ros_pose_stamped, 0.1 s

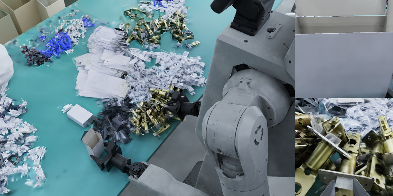R 359 -87 73, 89 12 -45, 21 -97 15, 18. L 476 272 42, 99 9 -10, 9 -100 0, 70. Camera -55 604 1113, 39 -50 -77, -79 -61 0
right_pose: {position: {x: 0.3588, y: -0.0867, z: 0.0728}, orientation: {x: 0.841, y: 0.128, z: 0.526, w: 0.007}}
right_gripper: {position: 0.0183}
left_pose: {position: {x: 0.4764, y: 0.2719, z: 0.0425}, orientation: {x: -0.739, y: -0.036, z: -0.672, w: 0.032}}
left_gripper: {position: 0.0699}

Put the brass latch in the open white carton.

right_pose: {position: {x: 0.3567, y: -0.1008, z: 0.0822}, orientation: {x: 0.840, y: 0.136, z: 0.525, w: 0.004}}
right_gripper: {position: 0.0000}
left_pose: {position: {x: 0.4747, y: 0.2721, z: 0.0408}, orientation: {x: -0.742, y: -0.036, z: -0.668, w: 0.030}}
left_gripper: {position: 0.0663}
